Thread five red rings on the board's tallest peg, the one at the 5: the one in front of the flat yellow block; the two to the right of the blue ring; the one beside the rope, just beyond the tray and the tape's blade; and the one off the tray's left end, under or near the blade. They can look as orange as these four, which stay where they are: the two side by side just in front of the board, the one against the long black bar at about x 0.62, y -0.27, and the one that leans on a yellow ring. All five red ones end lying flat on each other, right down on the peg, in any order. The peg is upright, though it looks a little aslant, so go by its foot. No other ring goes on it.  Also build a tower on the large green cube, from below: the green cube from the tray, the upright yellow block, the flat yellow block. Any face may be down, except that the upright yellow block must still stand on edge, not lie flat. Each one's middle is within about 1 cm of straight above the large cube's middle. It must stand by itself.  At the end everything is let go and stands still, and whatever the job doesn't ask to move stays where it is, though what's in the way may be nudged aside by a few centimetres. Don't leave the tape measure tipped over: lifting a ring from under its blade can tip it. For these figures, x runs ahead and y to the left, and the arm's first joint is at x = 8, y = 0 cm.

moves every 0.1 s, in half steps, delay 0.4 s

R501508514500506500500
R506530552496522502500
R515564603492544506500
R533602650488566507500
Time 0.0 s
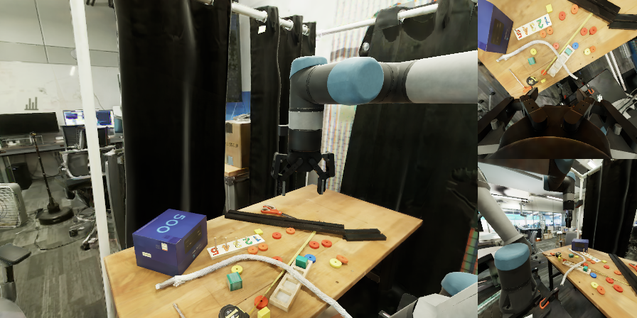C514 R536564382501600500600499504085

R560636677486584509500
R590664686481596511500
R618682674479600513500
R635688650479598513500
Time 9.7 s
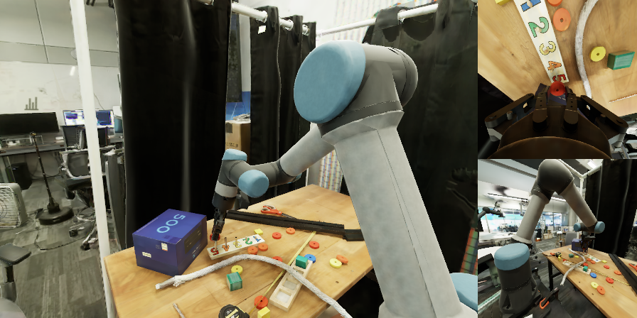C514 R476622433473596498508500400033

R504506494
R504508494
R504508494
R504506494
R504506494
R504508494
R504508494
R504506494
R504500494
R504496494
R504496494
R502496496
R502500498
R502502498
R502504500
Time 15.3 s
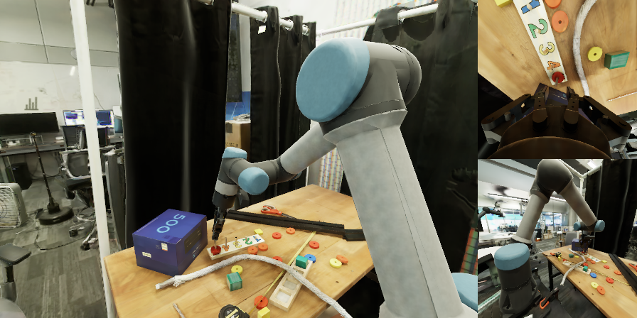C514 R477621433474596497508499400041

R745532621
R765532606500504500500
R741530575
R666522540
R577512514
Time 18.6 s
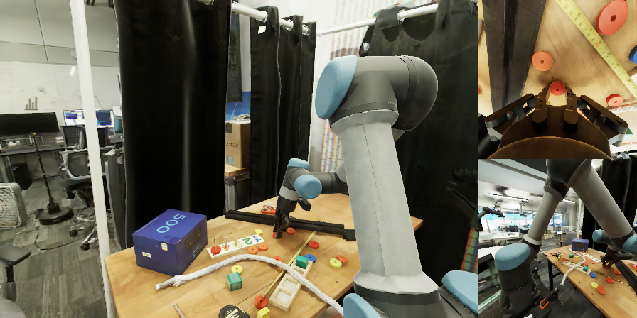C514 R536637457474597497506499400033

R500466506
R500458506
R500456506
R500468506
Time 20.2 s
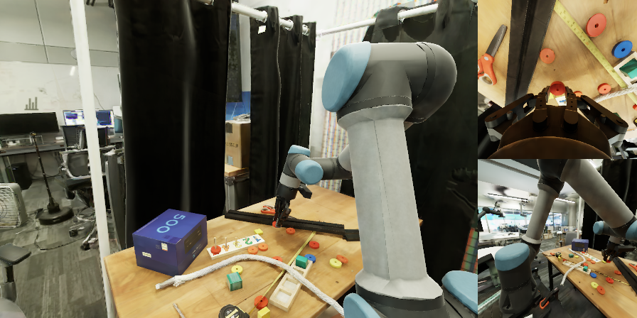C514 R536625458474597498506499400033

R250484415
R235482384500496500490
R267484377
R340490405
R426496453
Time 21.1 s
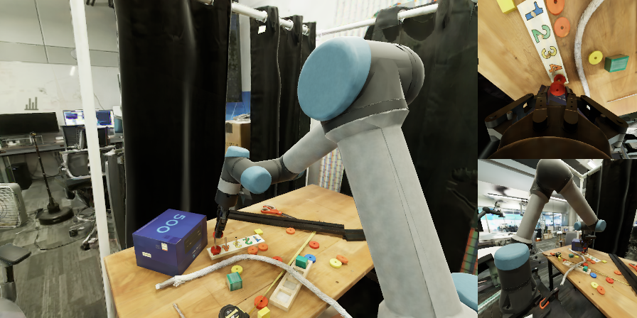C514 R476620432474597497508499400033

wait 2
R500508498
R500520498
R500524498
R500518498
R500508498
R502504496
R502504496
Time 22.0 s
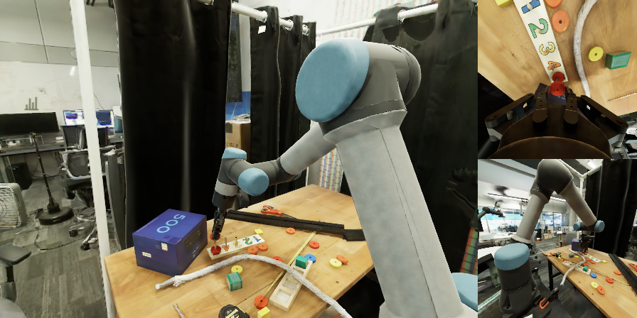C514 R476623433474597498508500400033

R500502498
hold
R500510500
R500522500
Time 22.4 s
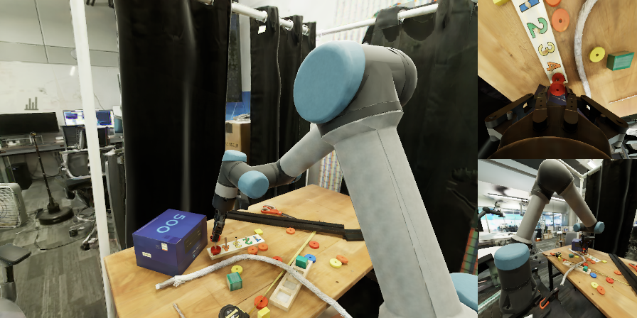C514 R477624432474597497508499400033

R500532500
R500534500
R500534500
R500532500
R500522500
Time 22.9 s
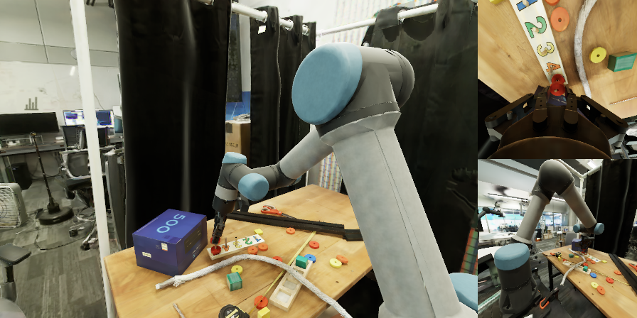C514 R476627432474597498508500400033

R502510498
R502504498
hold
hold
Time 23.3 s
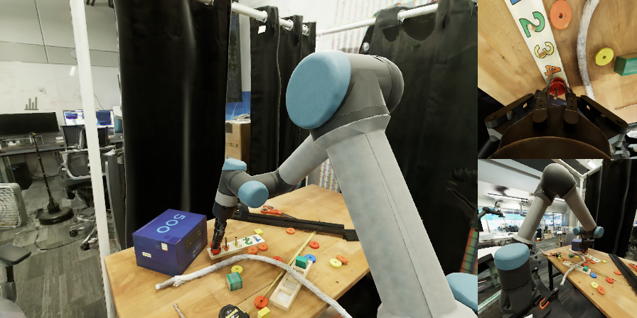C514 R476632433474597498508500400033

R500500500500498500514
R500500500500498500508
R500488500500500500508
R500476500
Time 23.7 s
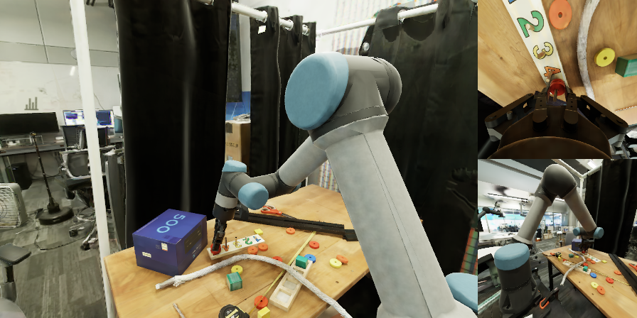C514 R476632433474597497508499400033

R500464500
R500462502
R498460504
R498460504
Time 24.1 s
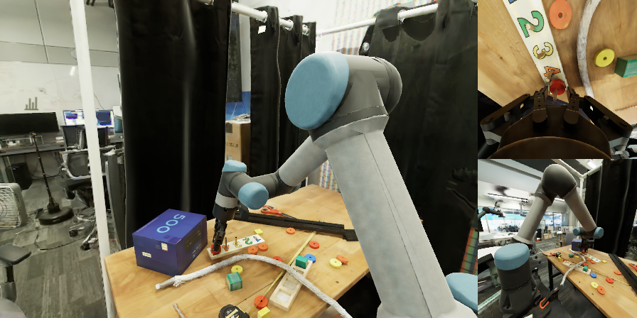C514 R477631432474597497508499400041

R498458504
R498466504
R498478504
R498488504
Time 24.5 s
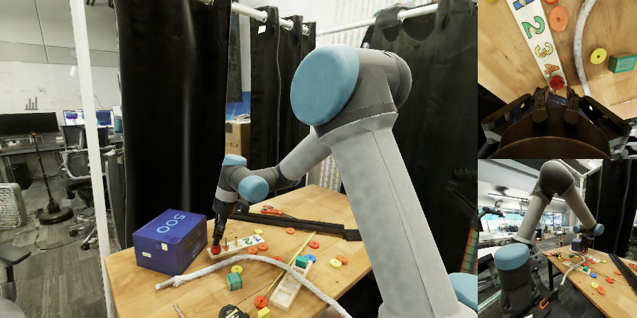C514 R477625432474597497508499400041

R498490504
R498490504
R498490504
R498494502
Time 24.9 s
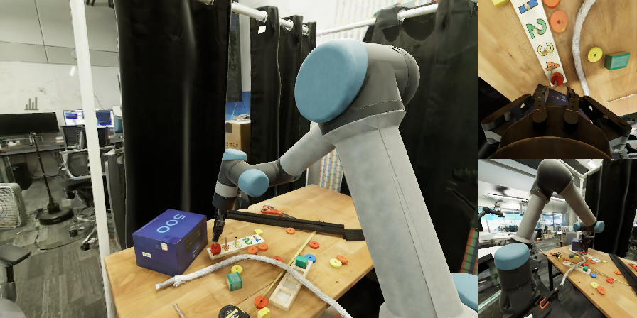C514 R477622432474597497508499400041

R500496502
hold
R522500511500504500500
R580504538500516500500
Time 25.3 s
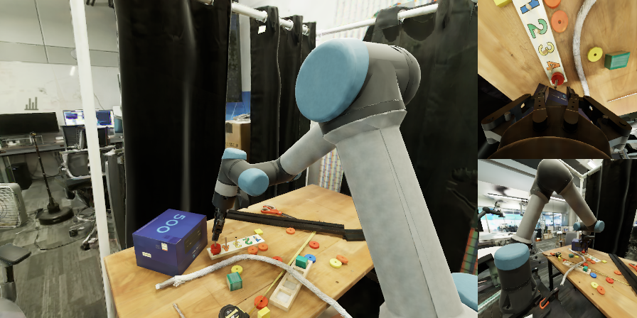C514 R477621432474597497508499400041

R663508565500534500500
R741514577500550500500
R787518565500562500500
R805522536500566500500
R790522503500566500500
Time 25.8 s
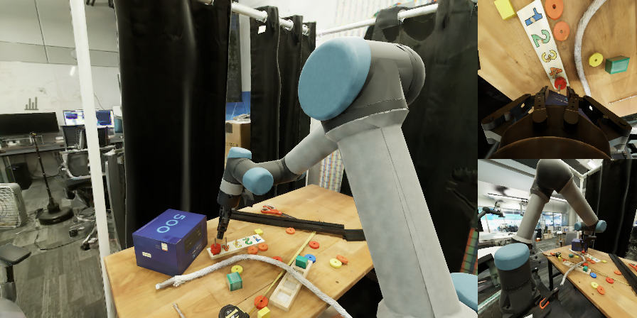C514 R489622438474597500499499400041

R753522475500560500500
R694520463500550500500
R622514467498532500500
R553508482498514502500
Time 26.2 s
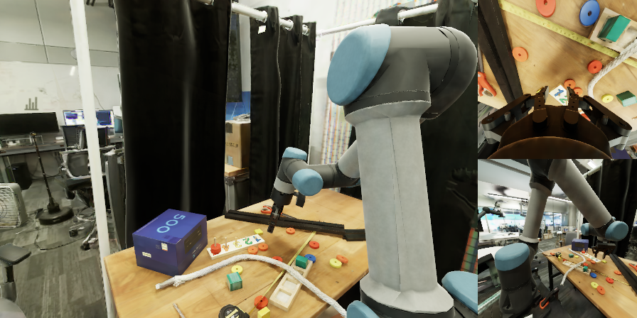C514 R542625447476597510460500408041

R512504493
R498504496
R498504494
R500504496
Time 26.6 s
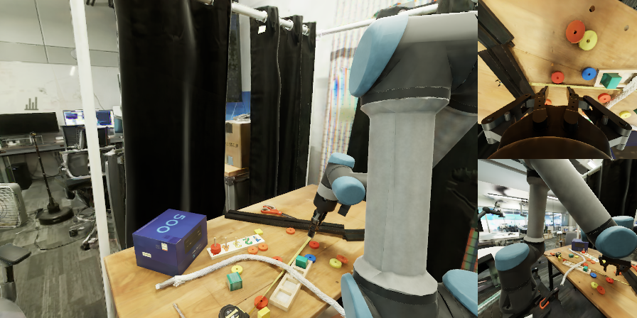C514 R568627442479597515440499420041

R500504496
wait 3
R500524500
R500566500
R500582498
R500554498
R500518498
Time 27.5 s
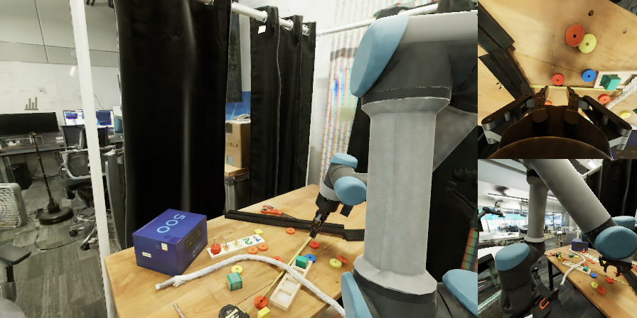C514 R568628442478596515440499420041

hold
hold
hold
hold
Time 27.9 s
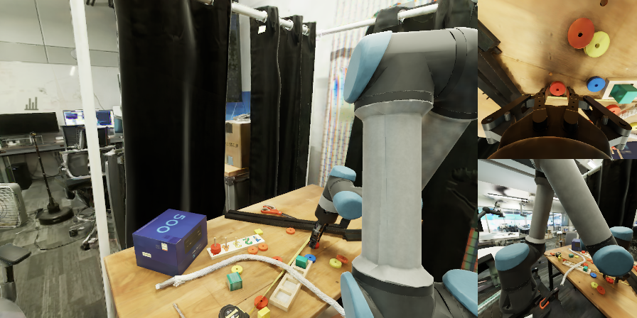C514 R568638441478596515440499420041

R500500500500500500484
R500500500500500500484
R500500500500500500484
R500498500500500500492
R500498500500500500492
R500498500500500500492
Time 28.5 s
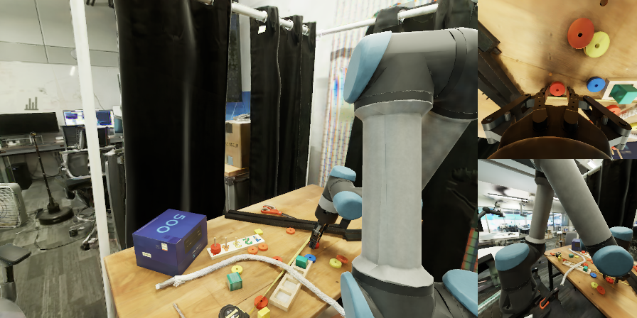C514 R568638441478596515440499420033

R500486500
R500474500
R500464500
R502464502
R502462504
R502462504
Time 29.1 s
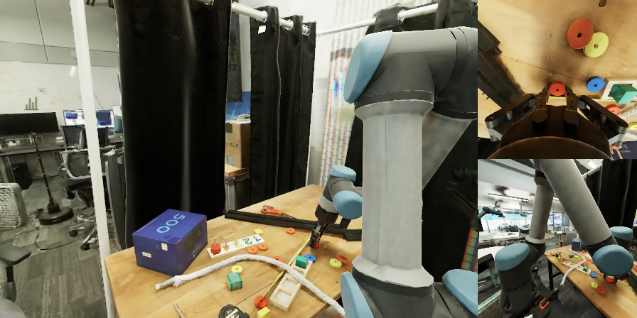C514 R568636441478597514440498420033

R500462504
R500470504
R500480506
R500490506
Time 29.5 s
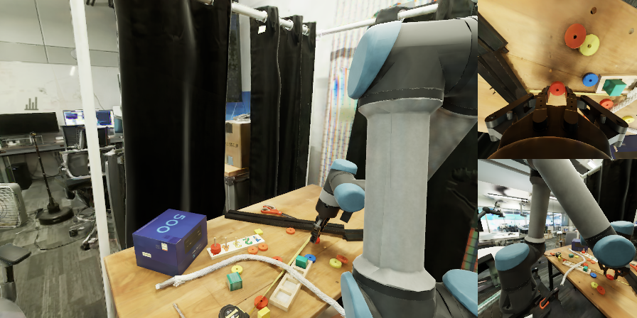C514 R568631441478597514440498420033

R500494504
R500494504
R500494504
R500496502
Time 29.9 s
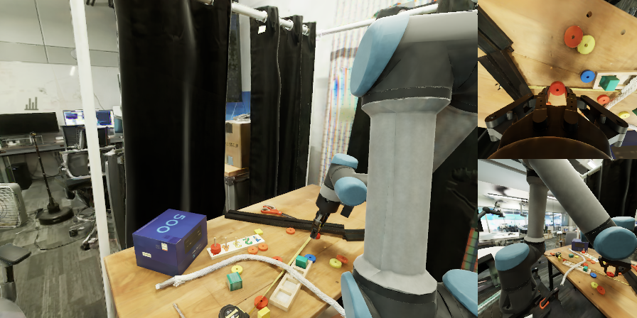C514 R568627441478597514440498420033

hold
R482498505500496500490
R435494519500484500490
R364488532500466500490
R294484533500448498490
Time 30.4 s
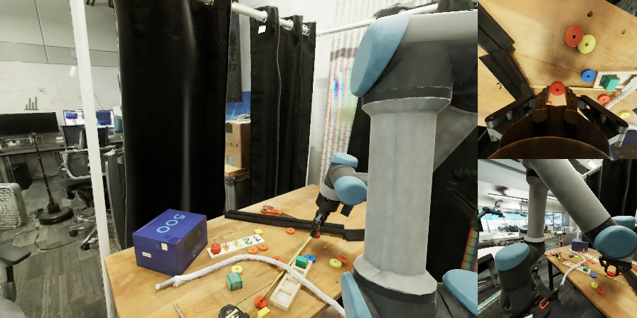C514 R568627441478596515440499420033

R237484516500438498490
R204484487500432500490
R198486452498434500490
R223490427498440500490
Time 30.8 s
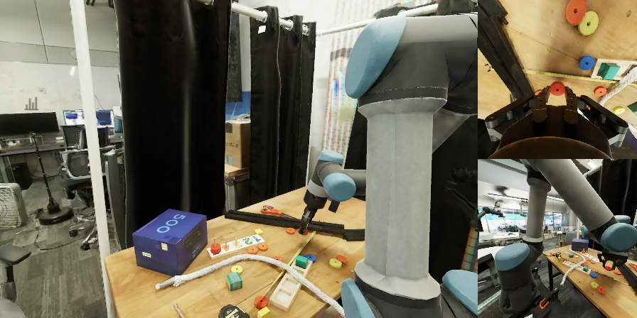C514 R548624446476596511455499411033

R275494420500452500490
R357500439500468500490
R435502469500486500490
R484506491
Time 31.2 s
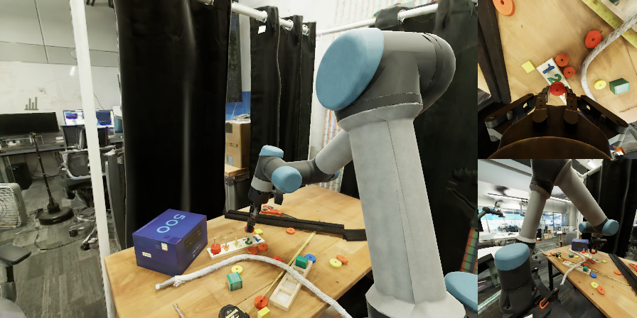C514 R495621440474597501495499400033

R500506498
R502506498
R502506498
R502506498
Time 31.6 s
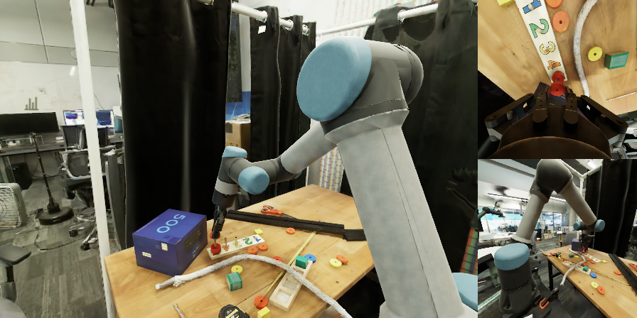C514 R476620433474596498508500400033

R500504500
hold
hold
hold
hold
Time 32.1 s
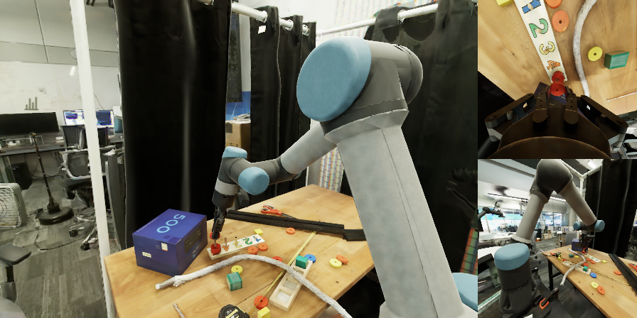C514 R476620432474596497508500400033

R500506500
R502516500
R502522500
R500516500
R500506500
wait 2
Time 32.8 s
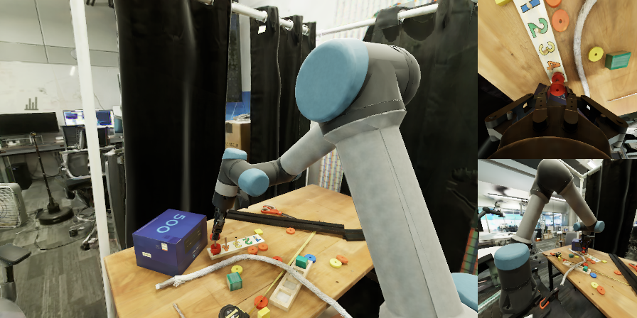C514 R476623432474596497508500400033

hold
R500512500
R500522500
R500530500
R500526500
R500524500
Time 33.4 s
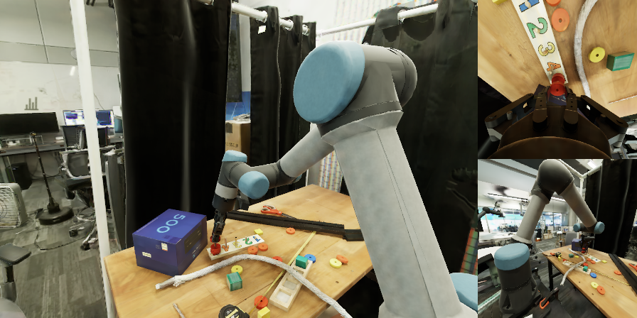C514 R476624432474596497508499400033

R500516498
R502510498
hold
hold
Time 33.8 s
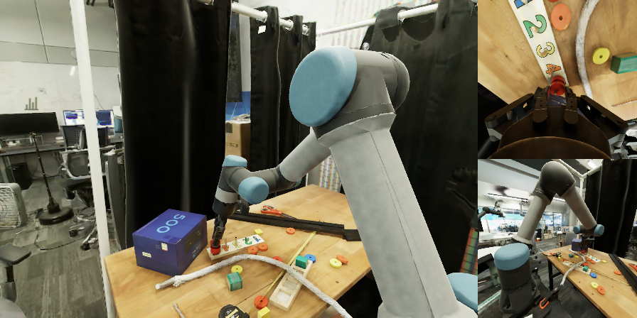C514 R476629433474596497508500400033

hold
R500502500500500500514
R500500500500500500508
R500488500500500500508
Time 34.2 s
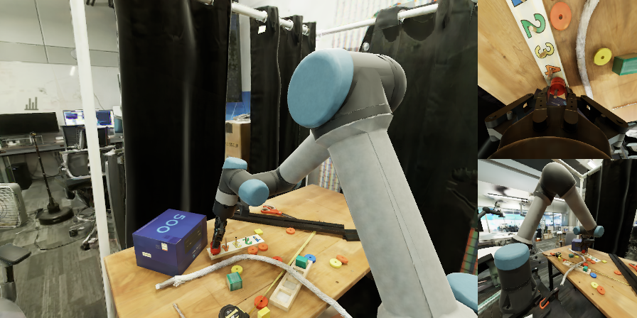C514 R476630432474596497508500400033

R500476500
R500464500
R498460502
R498458504
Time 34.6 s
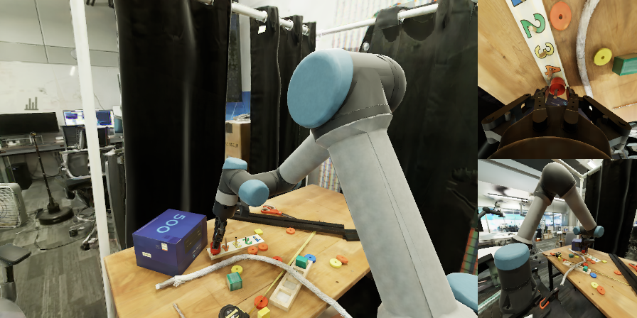C514 R477630432474596497508499400043

R498462504
R498472504
R498482504
R498488506
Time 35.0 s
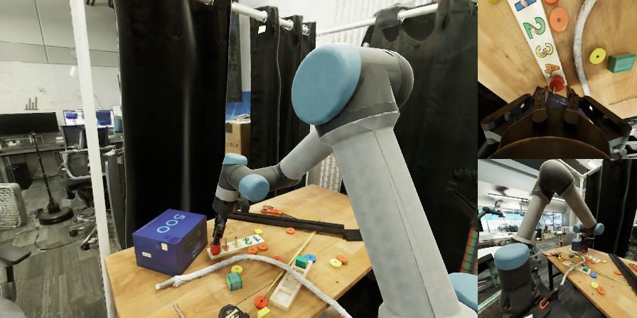C514 R477625432474597497508499400041

R498490504
R498490504
R498492502
R498496502
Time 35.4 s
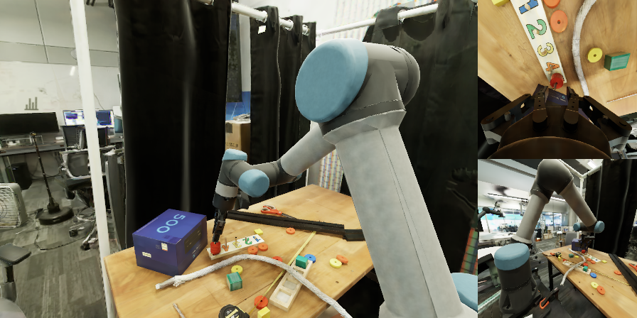C514 R477622432474597497508499400041

hold
hold
R526502505500504500500
R593508514500512500500
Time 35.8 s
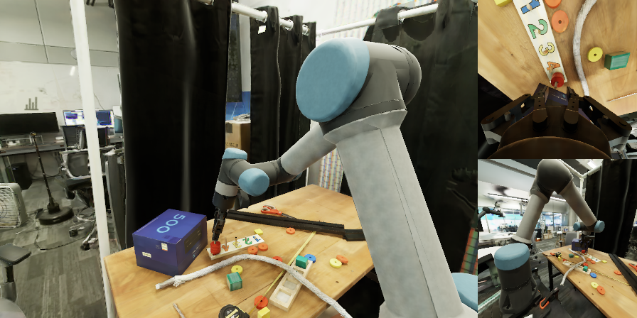C514 R477621432474596497508499400041

R678516514500524500500
R734526501500534500500
R739530475500538500500
R704530459498534500500
R636522460498524500500
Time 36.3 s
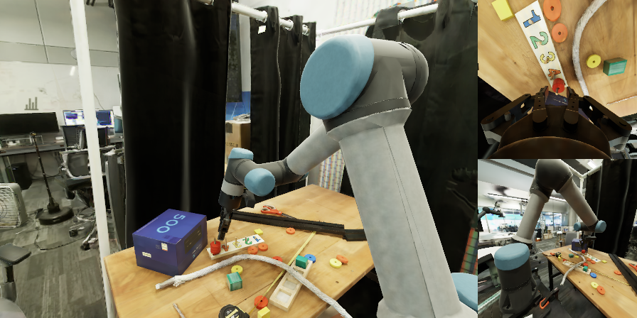C514 R491622434474596499502499400041

R561512479500510500500
R514504493
hold
R502502496
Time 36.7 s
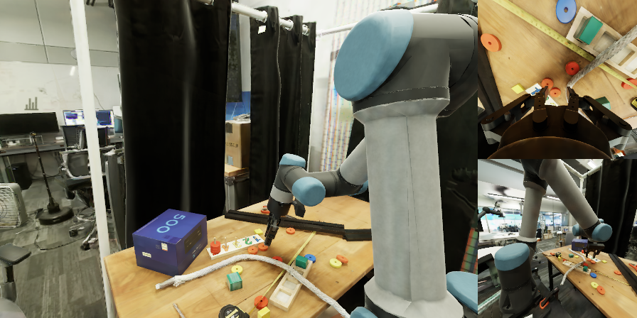C514 R529627429474597504481499402041

R502502496
R502504496
R500504498
hold
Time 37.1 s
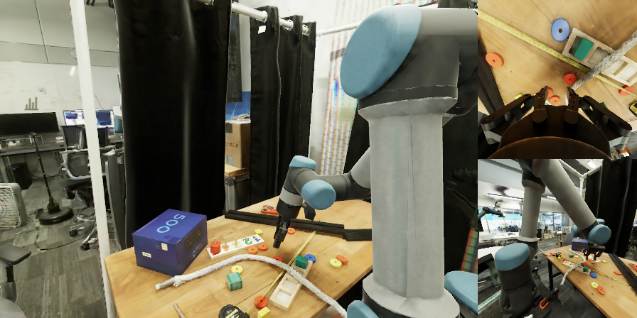C514 R530627429474597505480500402041

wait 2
R500520500
R500556500
R500570498
R500546498
R500514498
hold
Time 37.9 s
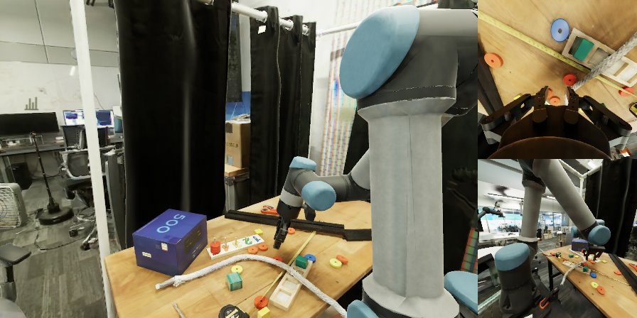C514 R530631429474597505480500402041

hold
hold
R507500512
R522500537
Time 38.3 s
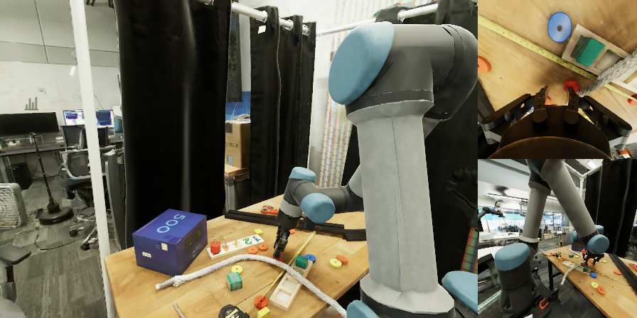C514 R530637428474597505480500402041

R528500547
R521502533
R508502510
hold
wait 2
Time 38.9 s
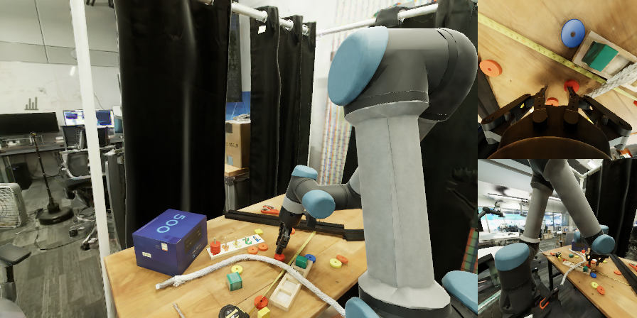C514 R534637434474596505480499402041

R499490484
R498470450
R497460436
R498472456
R499490488
hold
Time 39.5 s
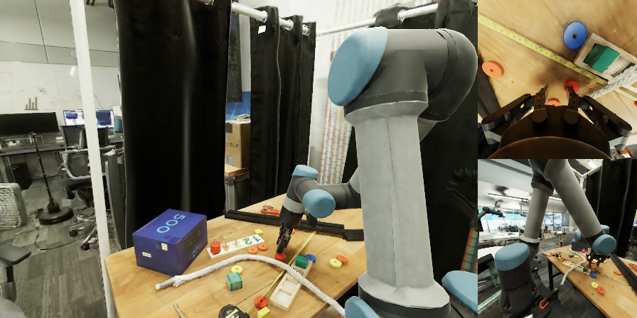C514 R534635431474597504480499402041

hold
hold
R498512500
R496538498
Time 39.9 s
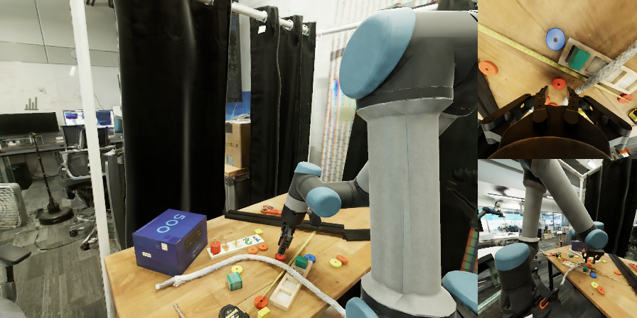C514 R534632426474597505480499402041

R496550494
R498534494
R500512498
hold
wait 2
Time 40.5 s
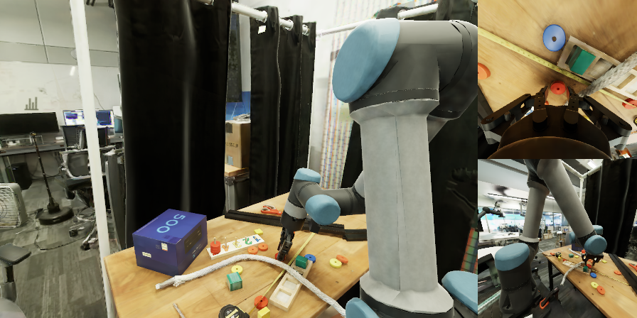C514 R533638425474596505480499402041

hold
R500500500500500500483
R500500500500500500483
R500500500500500500484
R500498500500500500492
R500498500500500500492
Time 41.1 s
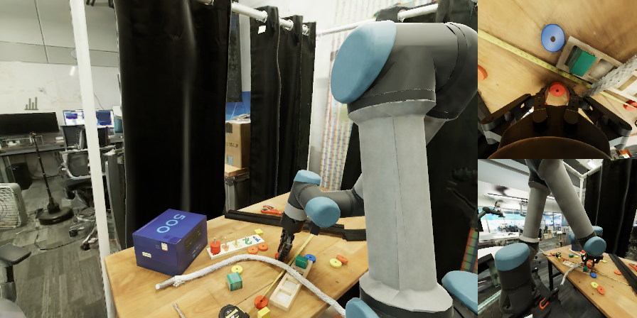C514 R533638425474597505480499402041

R500498500500500500492
R500486500
R500474500
R500464500
R500464502
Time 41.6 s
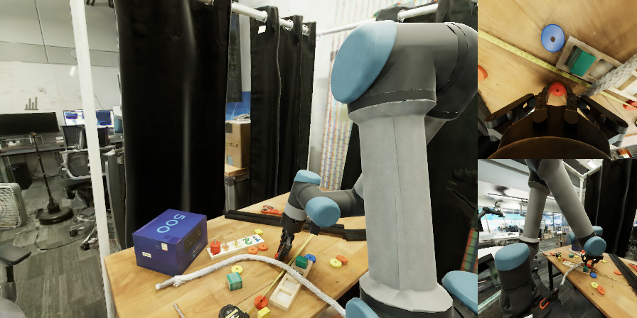C514 R533638425474597505480499402033

R500472502
R500472504
R500470504
R500462504
